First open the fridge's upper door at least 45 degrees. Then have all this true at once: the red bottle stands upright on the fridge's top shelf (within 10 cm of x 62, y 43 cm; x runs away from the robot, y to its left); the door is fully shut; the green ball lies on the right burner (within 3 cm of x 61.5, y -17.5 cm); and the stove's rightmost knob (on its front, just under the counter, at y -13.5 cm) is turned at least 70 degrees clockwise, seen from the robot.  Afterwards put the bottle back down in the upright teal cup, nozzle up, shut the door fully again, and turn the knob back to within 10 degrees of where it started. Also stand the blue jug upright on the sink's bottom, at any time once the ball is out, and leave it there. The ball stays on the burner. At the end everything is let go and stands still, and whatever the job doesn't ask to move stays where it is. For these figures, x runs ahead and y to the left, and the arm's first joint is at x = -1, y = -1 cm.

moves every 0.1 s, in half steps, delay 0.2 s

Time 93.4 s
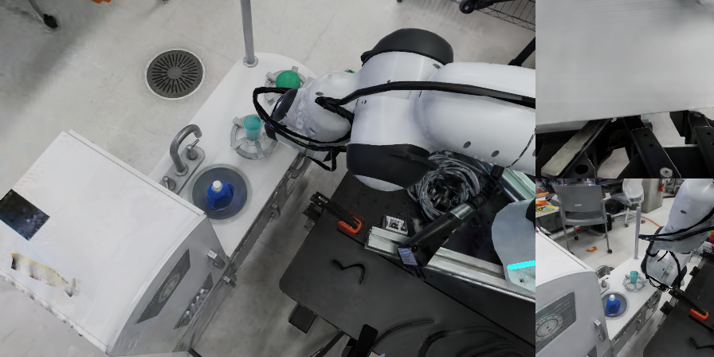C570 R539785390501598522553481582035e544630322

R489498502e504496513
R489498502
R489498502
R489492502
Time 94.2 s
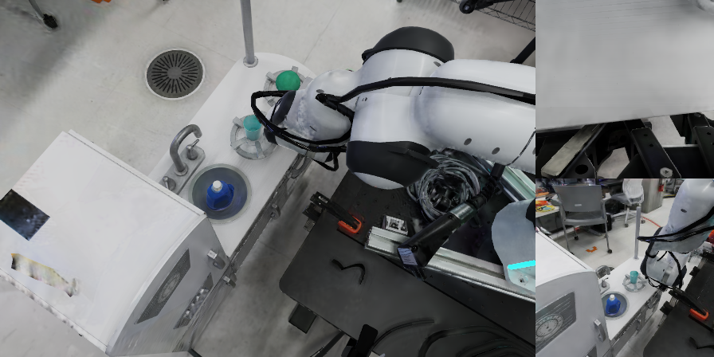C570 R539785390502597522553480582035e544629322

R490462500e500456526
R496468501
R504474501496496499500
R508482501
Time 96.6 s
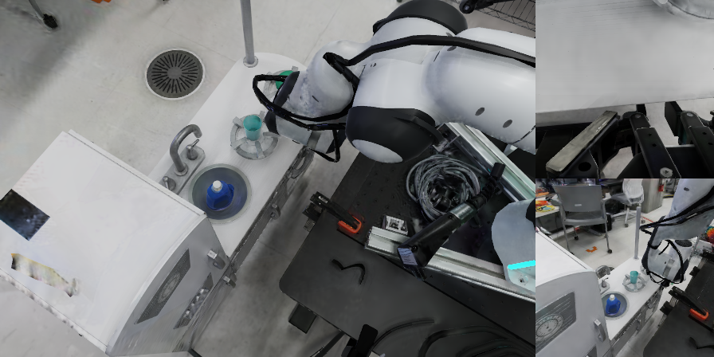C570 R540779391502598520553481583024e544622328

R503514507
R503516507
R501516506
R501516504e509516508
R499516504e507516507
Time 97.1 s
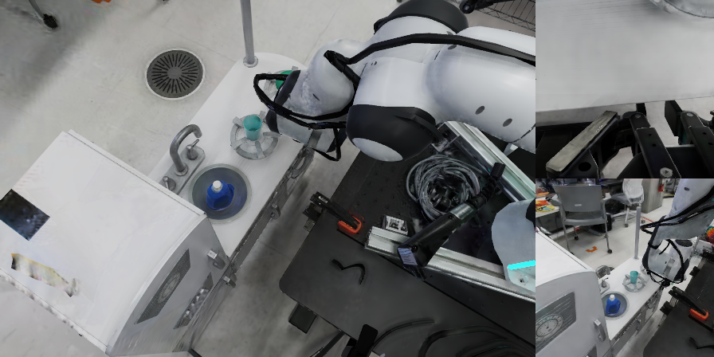C570 R541779392503598520553481583024e545622328

R499514504
R499512506
R497510508
R497510508
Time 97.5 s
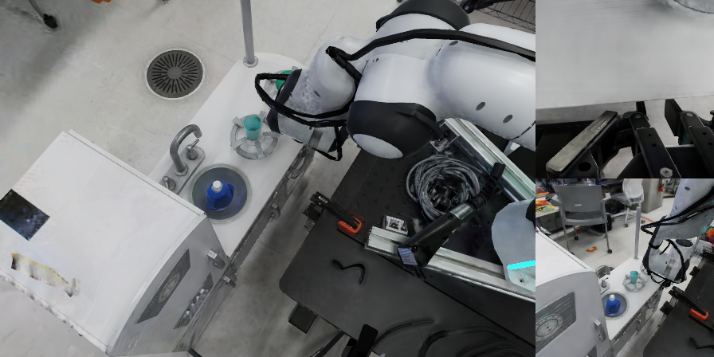C570 R541779391503598519552482583024e545622329

R497510506
R499510504
R502510502
R502508502
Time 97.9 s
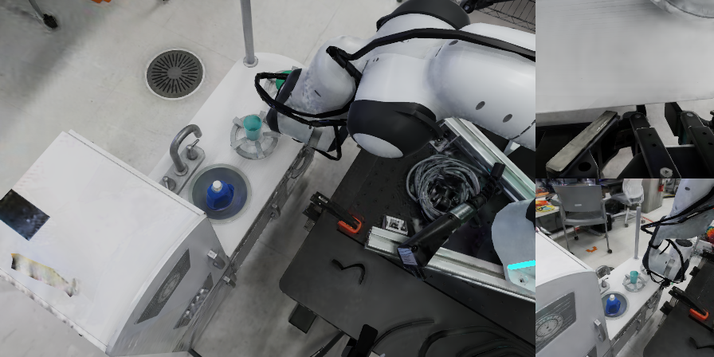C570 R540780392502598520552482583024e545623330

R502504500
hold
hold
hold
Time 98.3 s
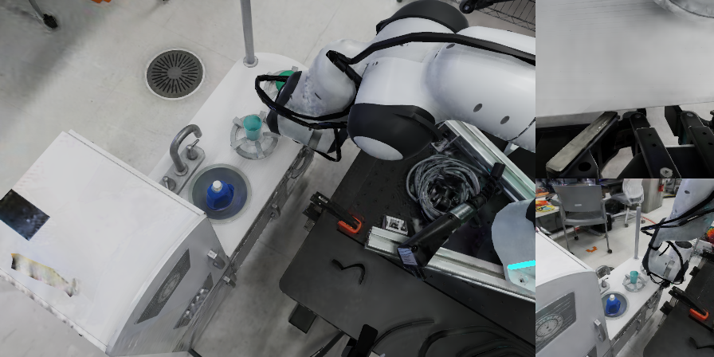C570 R541781392502598521552481583024e546624329

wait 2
R504498499
R507496495
R509496493
R511496492
R511496492
R509496491
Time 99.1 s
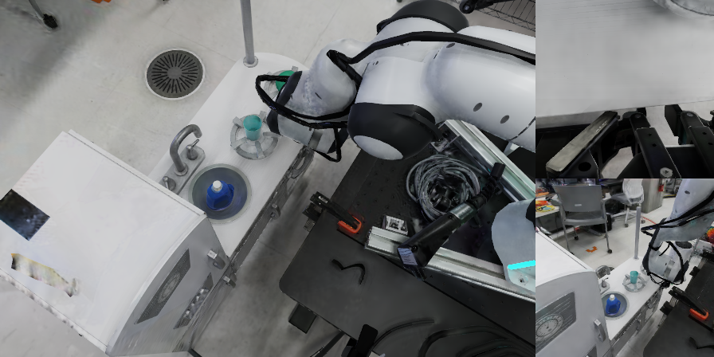C570 R541781392503598521553481583024e546624330

R506488491498500500500
R504482488498502500500
R505466483496510499506
R507452479494516499506
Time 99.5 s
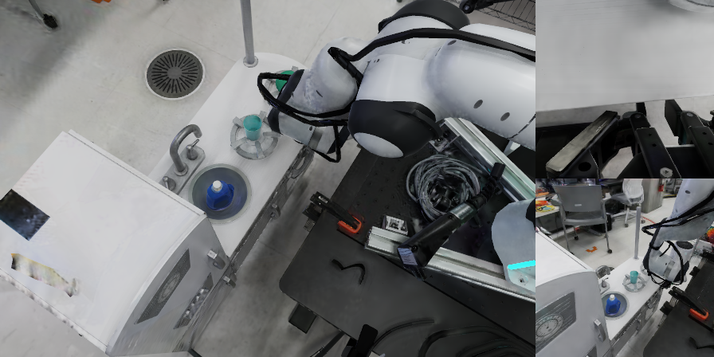C570 R542781392503598521553481583024e546624330

R508436473496526501508
R507426469495534503500
R507418467497538506500e492408509
R508416465499542508500e496406514
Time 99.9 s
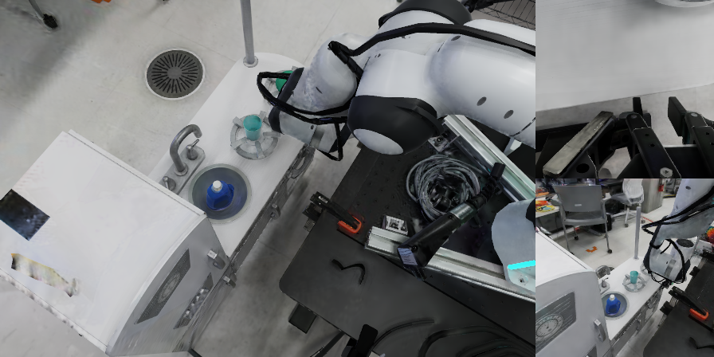C570 R543779392504598520560482577033e546621331

R508426465499536508500
R507436469497530508500
R508452477497518506500
R507464481495510503500
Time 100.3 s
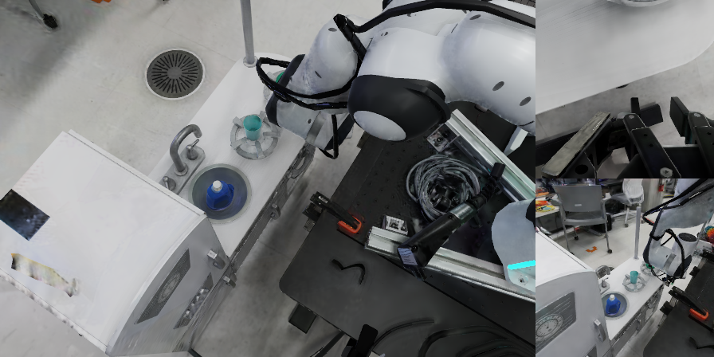C570 R543772389505598521573482566035e545614331

R507472483496506501500
R505478485
R504480486
R502480488
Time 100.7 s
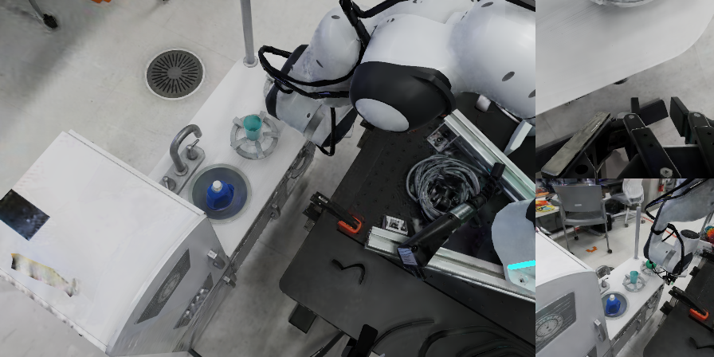C570 R544768388504598520578484560035e545610332

R502480490
R501484494
R501490496
hold
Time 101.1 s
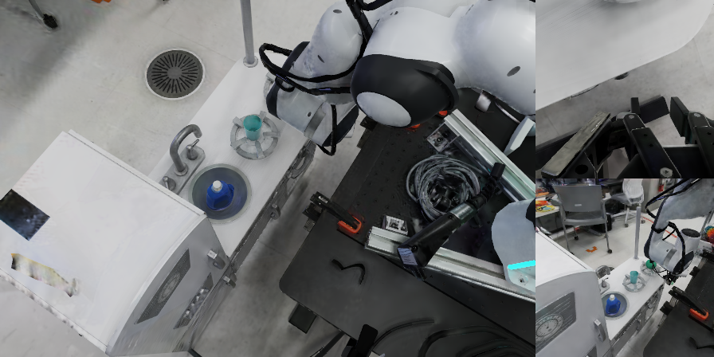C570 R544766387504598519579485560035e545608333

hold
R500506500
R500506502
R500506502
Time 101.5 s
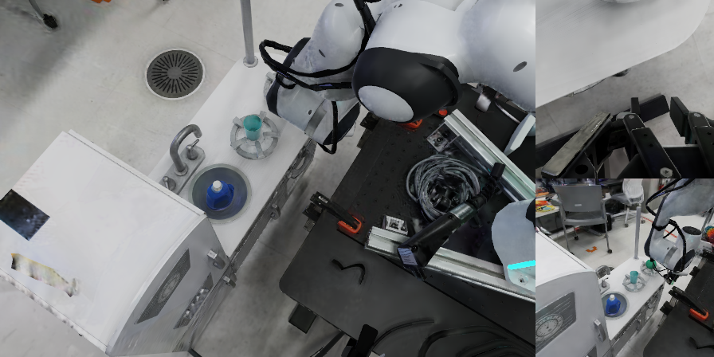C570 R544765386504598519579485559035e545606333

R500506502
R500506502
R500506502
R500506502
R500506502
R495526505502488500500e492530485
R482566511503462496500e479578452
R465600519505434493500e473624419
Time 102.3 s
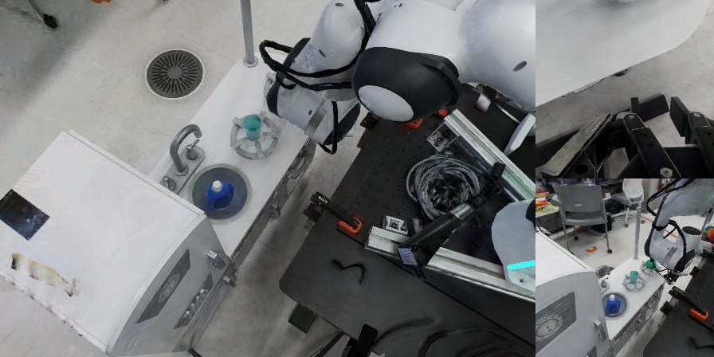C570 R544765386504598518579485560035e545607333

R460602520508430491500e471634404
R467578515509448491500e479610418
R474550510509468495500
R478524511506484499500
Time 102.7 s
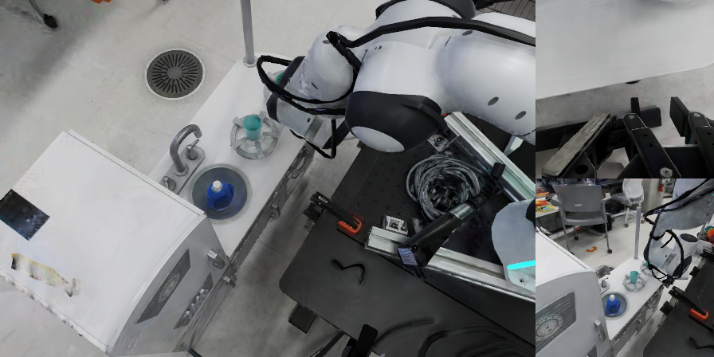C570 R542775388502598518561484577035e543616327

R481508515504492501500
R485498518502494502500
R487496516
R493500507
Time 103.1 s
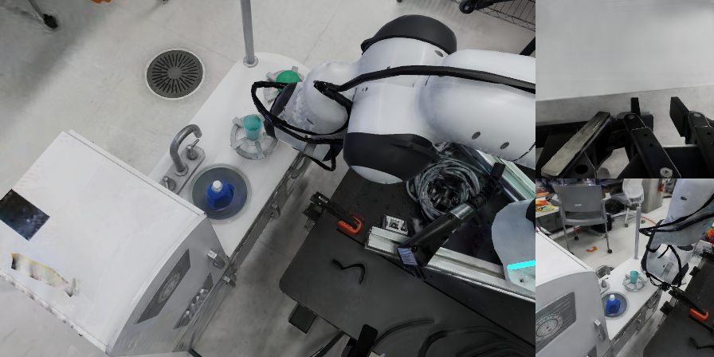C570 R540780387502598521554481582035e542624322

R496502499
R499504494
R501504494
R501502496
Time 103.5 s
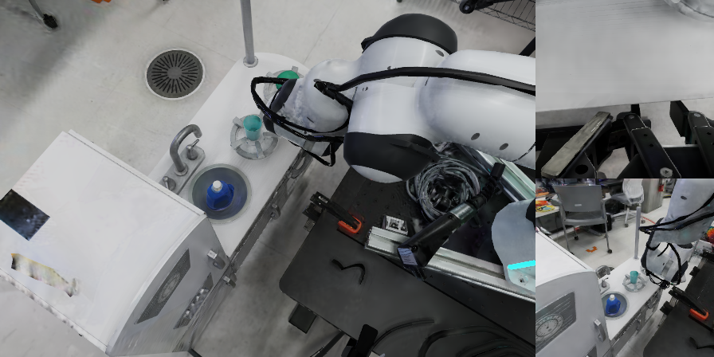C570 R539779389501598521552482583035e542624322

hold
hold
hold
hold
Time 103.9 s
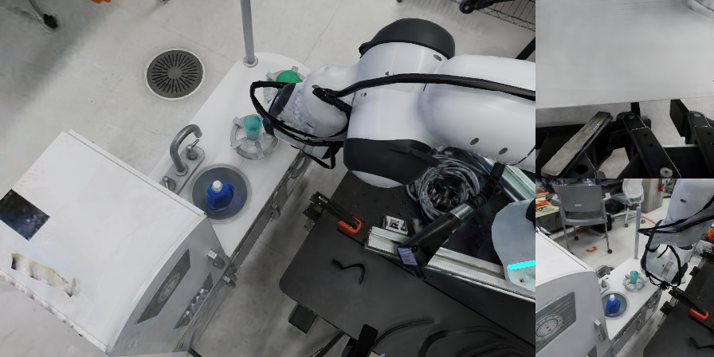C570 R539780389501598521552481584035e542624321

hold
R498502500
R498502502
R498508502
R499514504
R501520504e513516520
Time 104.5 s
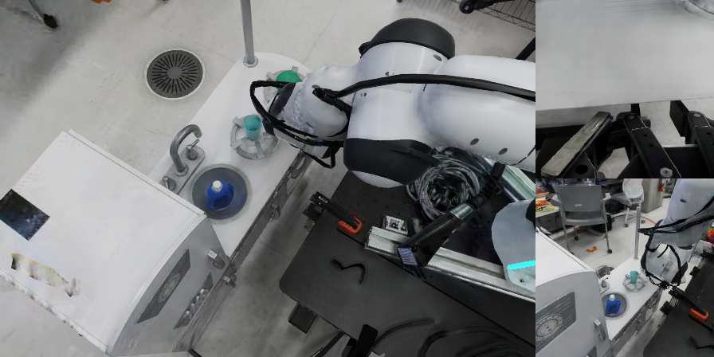C570 R539779389501598522552481583035e542624321

R503524505e515520523
R503522507
R505522507
R503520507
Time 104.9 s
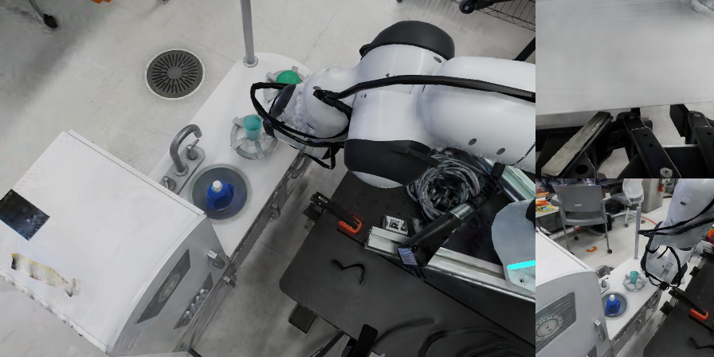C570 R538781389501598521552482583035e542626321

R503516505
R506512503e516508529
R506508503e514504529
R503504505
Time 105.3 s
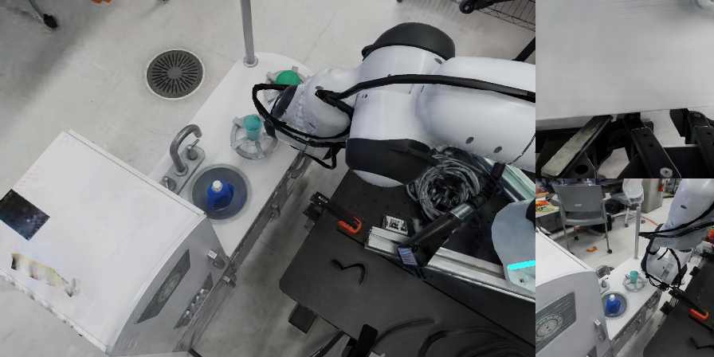C570 R539784389500598520552482583035e543628322

R503500509504500499488
R503498509504500499488
R503496509504500499491
R504494513
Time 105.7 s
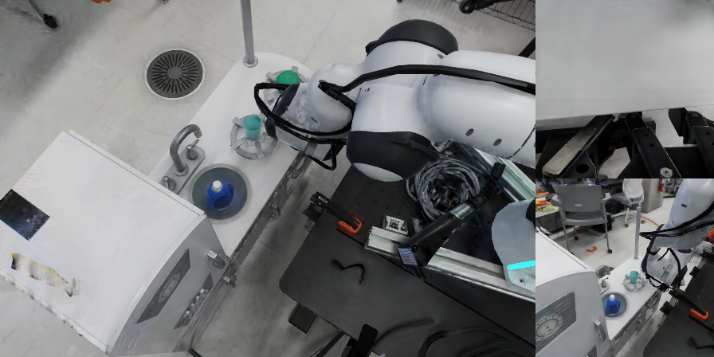C570 R539785389501598520553483583027e544628324

R503496509
R501498504e506496515
Re504496513
hold
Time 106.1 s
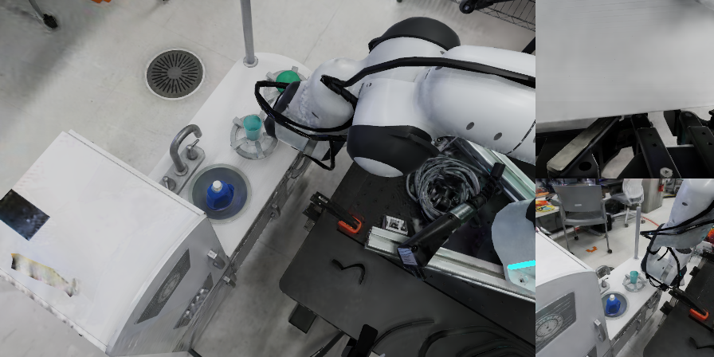C570 R539785390501598522553481582023e545628326

hold
R502496500
R502496500
R502496500
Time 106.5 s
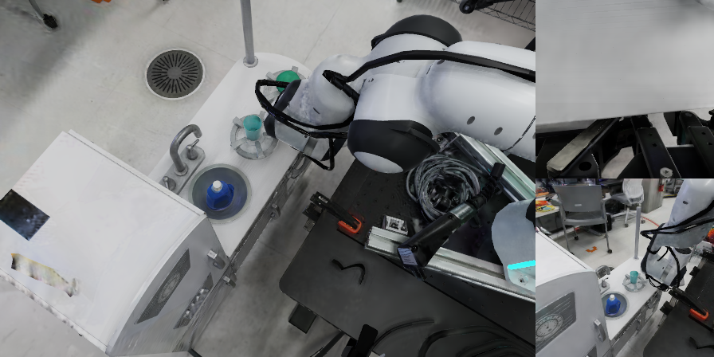C570 R539785390501598522553481583023e546629327

R502496500
R502496500
R502496500
R502496500
R502496500
R505496497
R507496493
R510496489
R512496486
R510498485
R508498487
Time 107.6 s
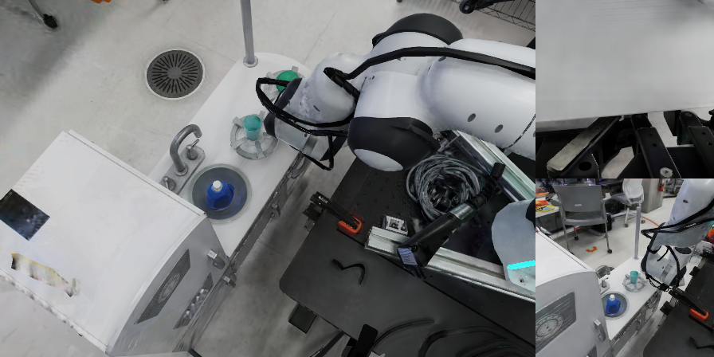C570 R539785390501598522552481583023e546628327

R508500489
R506500489
R506490485498502500529
R507482481496502497529
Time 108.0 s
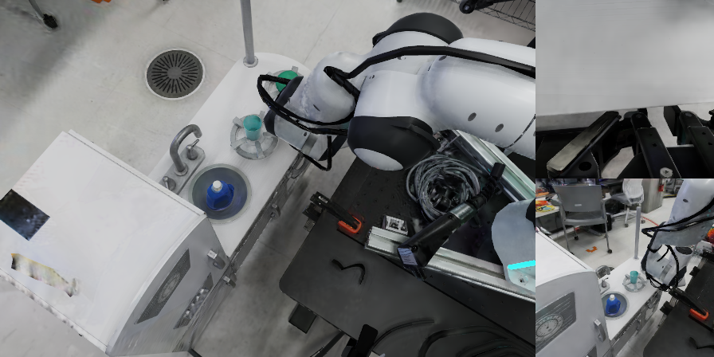C570 R540784389501597522552481583023e546628328

R502460474492502497528e490444511
R495442467490502496518e485424506
R491420458490504496509
R492404452490506496500
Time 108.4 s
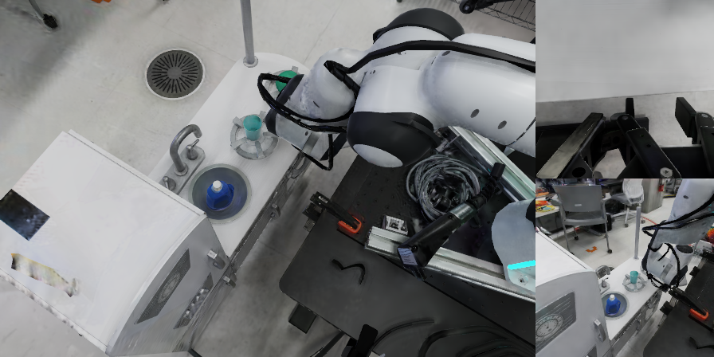C570 R542782389503598522551480583049e545625328

R490388450492504497500
R488376451494504497500
R483362455
R480354460500502500500
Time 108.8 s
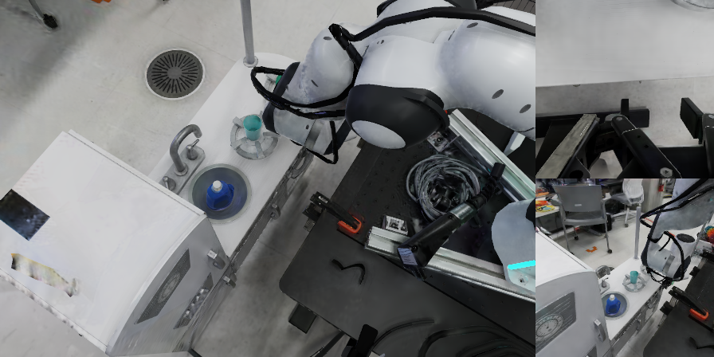C570 R540770386504598520552481583054e543611328

R485368467
R489388470
R498428475
R502462478
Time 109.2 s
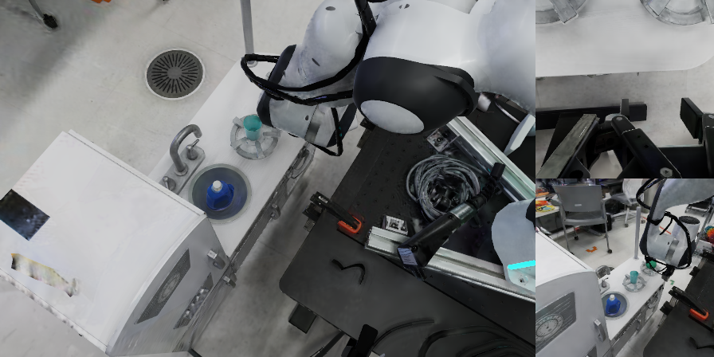C570 R536751383504598521552481583054e542594324

R503488480
R501500484
R496504487
R492504489
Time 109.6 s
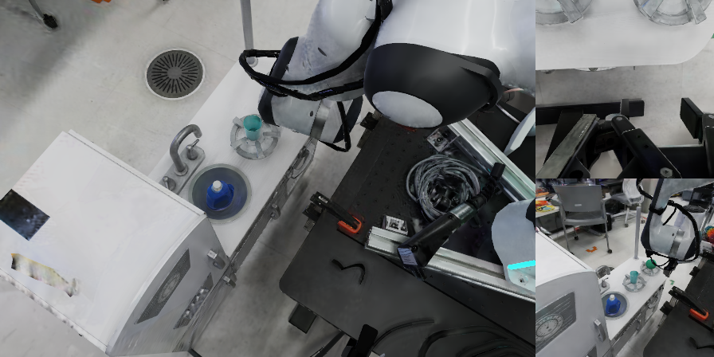C570 R537744382504598521552480583054e542586322

R489502490
R491502492
R496502497
hold
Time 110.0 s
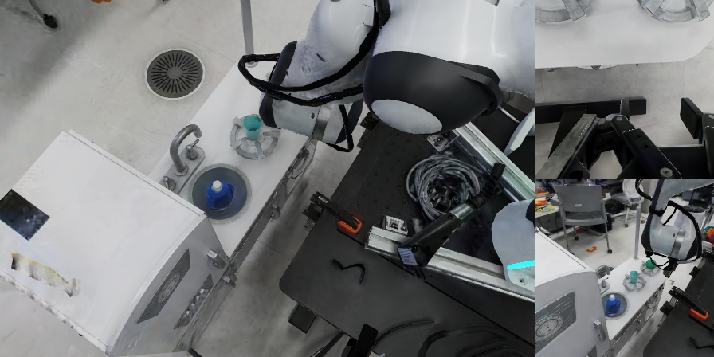C570 R537744381504598520552481583054e542586320

R502504502
R503504505
R502504502
R500504502
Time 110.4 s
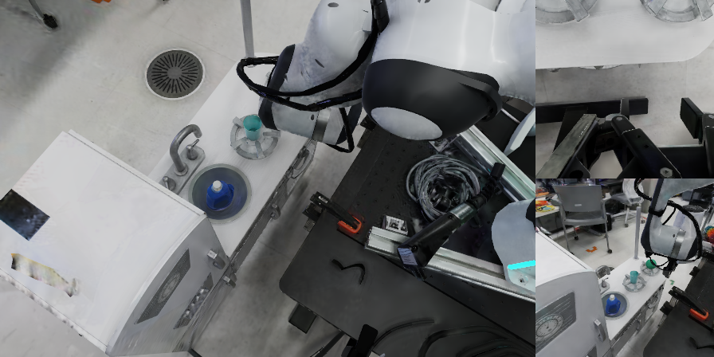C570 R536744380504598519553481583054e541586319

R500504502
R500504502
R500504502
R500504502
R497506495498498502500e504502511
R490508476491494505500e507494517
R474512445480488509500e516482527
R455510412469480515500e525468536
R432496382460474524500e535450546
R406472357454466535500e548430554
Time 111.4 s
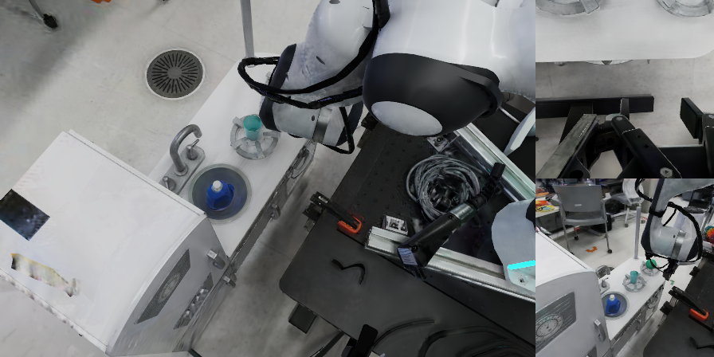C570 R536746377504599516551484584054e542586320

R384438341450458547500e561412559
R365402332448450557500e574398558
R353364330453446567500e584388554
R350328336459442577500e594384547
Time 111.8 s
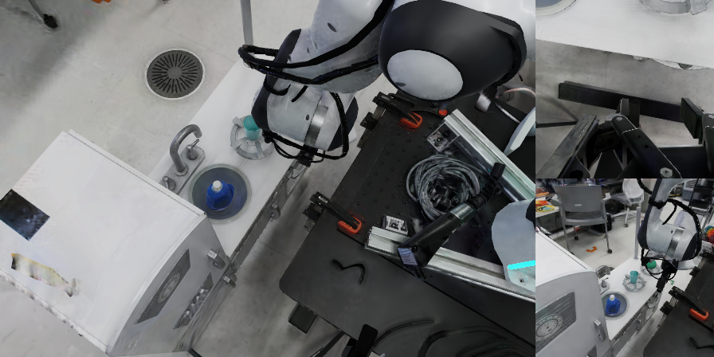C570 R522747354487599489535515593054e547581327

R400360389475458557500e572410530
R405342396480458560500e576410520
R406322392485454568500e581410513
R398290378489446581500e590406508
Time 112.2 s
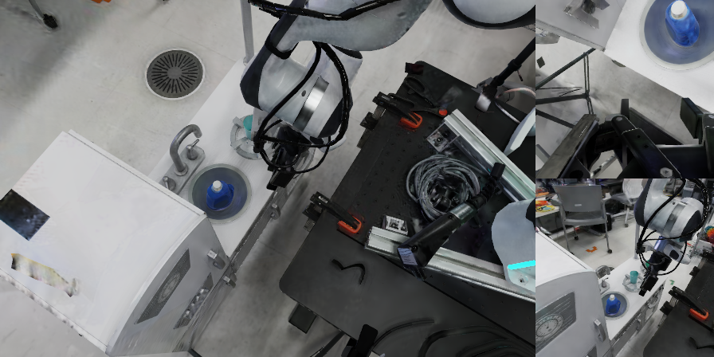C570 R500729333463585463501541591054e557568335

R407268386496446586500e595400499
R427264401502450587500e597400489
R451276413507454582500e591406478
R474300423512460575500e582416471
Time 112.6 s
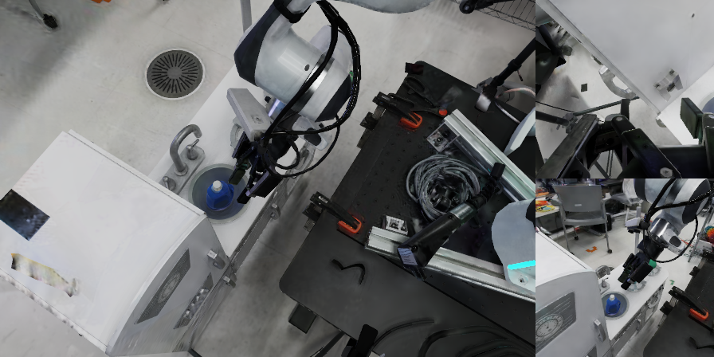C570 R482701315445562444460539583054e568558337

R491330432514466567500e570428467
R501362441513472555500e558438465
R508396453511480542500e544450465
R511430467510488528500e531462471
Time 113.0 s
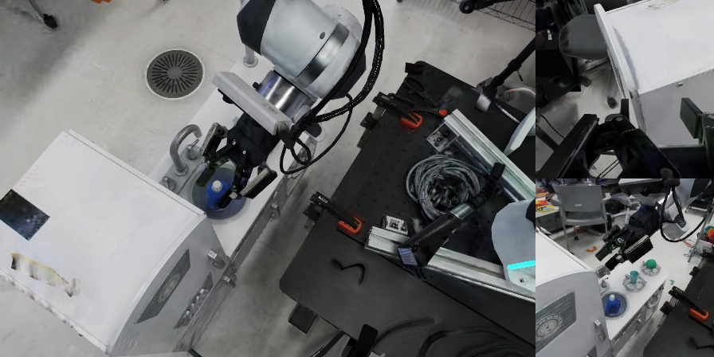C570 R474671304439541433432515571054e579548336

R511460482508494515500e520474475
R509478491505500509500
R507486495
R505488497
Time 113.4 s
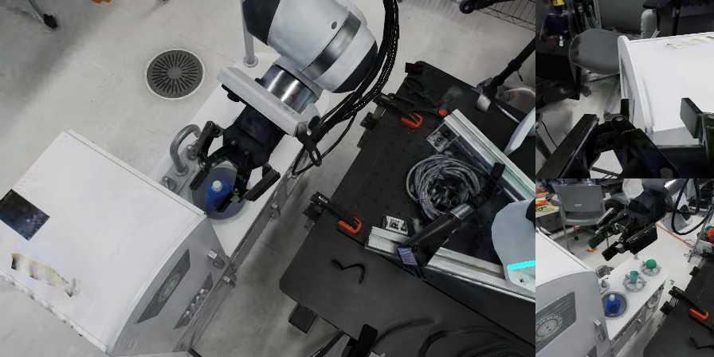C570 R475662300439535429425502566054e583544334

R502488498
R500488498
R502490498
R502492498
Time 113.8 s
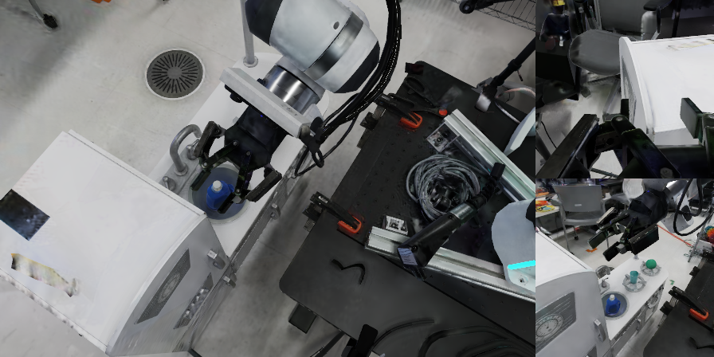C570 R475661299438534429425501566054e584543334

R502494500
hold
hold
hold
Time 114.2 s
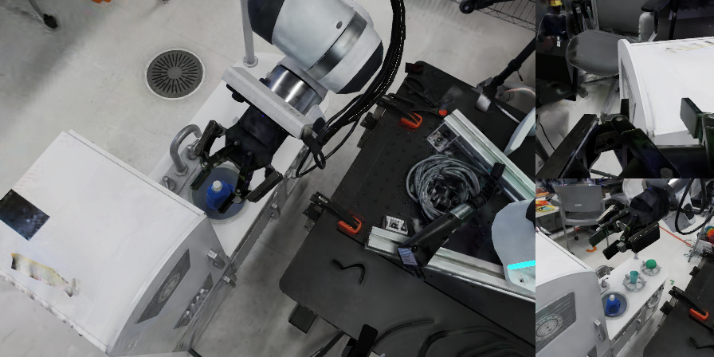C570 R475660299437534430425500567054e584542332

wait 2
R489510492
R480518485
R465534468
R449552453
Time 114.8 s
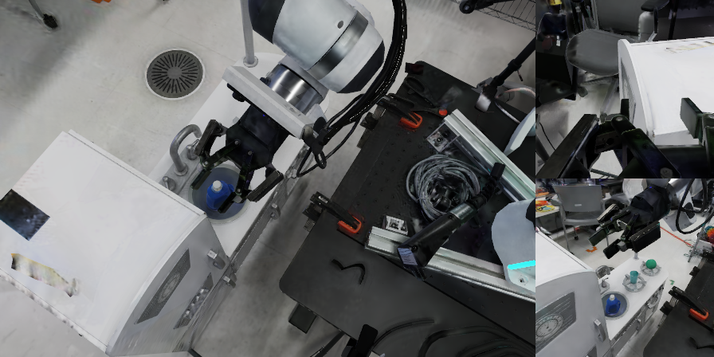C570 R476660299437534430425500567054e584542332

R442566448
R439576450
R459570455
R478562462
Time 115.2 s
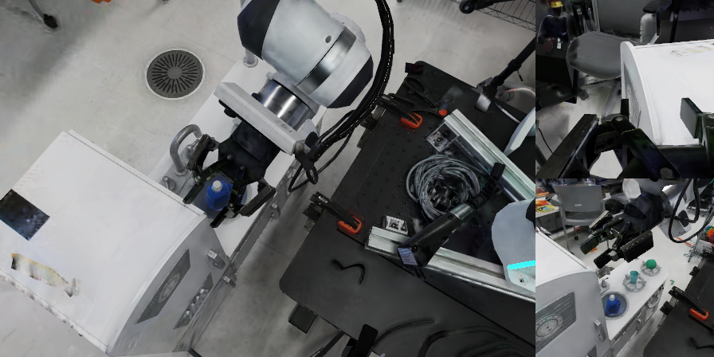C570 R473662294437533429425500566054e581544333

R511550459
R536538455505504497500
R554532442505504497500
R567526434507504495500
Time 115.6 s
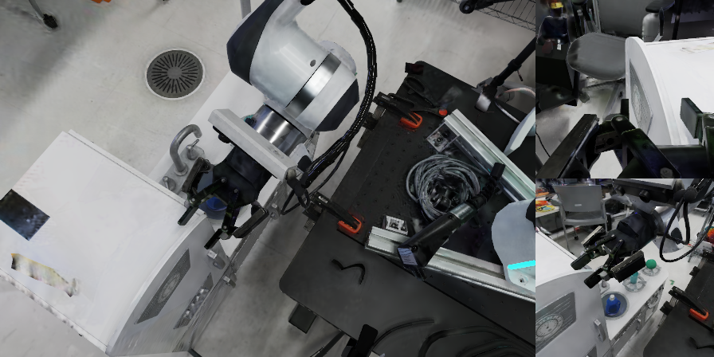C570 R470668287437532429425500566054e576550336

R564522441507502495500
R564520439507502495500
R561520437507504495500
R552518443507504495500
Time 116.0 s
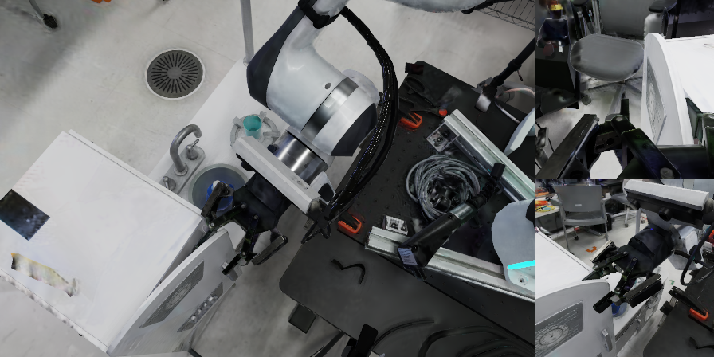C570 R478671277435531431427501569054e577549335

R551522433507502495500
R550524427507502497500
R541522434507500497500
R537520421507500497480
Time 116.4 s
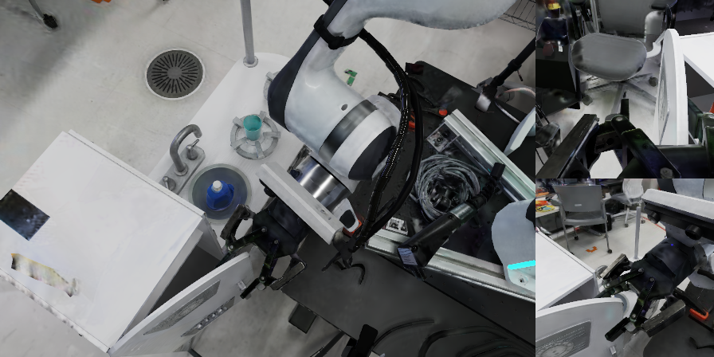C570 R484672269433531433430501571054e577548334

R533518410505500497480
R524514425502498498483
R521510422500496498493
R516508426500498498500
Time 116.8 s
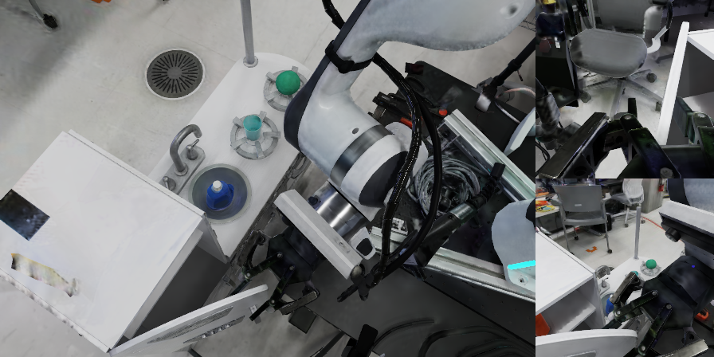C570 R490674259430534437433500574037e575547332

R509506429
R510504427
R509502433
R507502430500492500500
